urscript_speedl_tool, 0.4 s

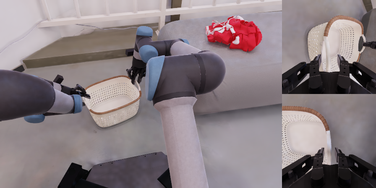R -26 791 894, -15 99 -8, 86 17 47, 28. L -285 797 753, 62 71 33, 62 -71 34, 40. Camera 965, 0 71 71, 100 0 0

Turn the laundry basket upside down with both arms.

speedl(in_tool([-0.001, 0.001, 0.003, 0.00, 0.00, 0.00]), a=5) # right
rq_move(171) # right
speedl(in_tool([0.000, 0.000, 0.002, 0.00, 0.00, 0.00]), a=5) # left
rq_move(135) # left
